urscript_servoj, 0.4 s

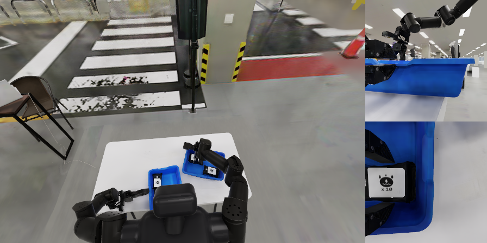R joints -64 -26 76 -66 -7 46 51, 566 -159 35, 15 15 -98, 96 -27 10, 76. L joints -32 53 -69 -56 -85 -40 77, 314 209 75, 20 -98 0, 0 0 -100, 11. Camera -94 -43 1268, 66 -2 -75, -6 -100 -2
servoj([-1.1230, -0.4542, 1.3335, -1.1436, -0.1306, 0.8105, 0.8968]) # right
rq_move(70) # right
servoj([-0.5639, 0.9234, -1.2090, -0.9762, -1.4878, -0.7068, 1.3386]) # left
rq_move(229) # left

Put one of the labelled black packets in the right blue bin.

servoj([-1.2144, -0.5892, 1.3696, -1.5185, -0.1124, 0.9693, 0.9687]) # right
rq_move(54) # right
rq_move(255) # left
